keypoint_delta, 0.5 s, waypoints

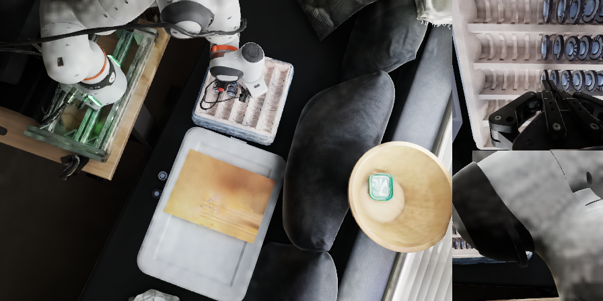R 76 1394 541, -1 100 0, 30 1 95, 5. Camera 1200, 0 98 22, 100 0 0

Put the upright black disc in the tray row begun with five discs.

R501513499503500506499500495
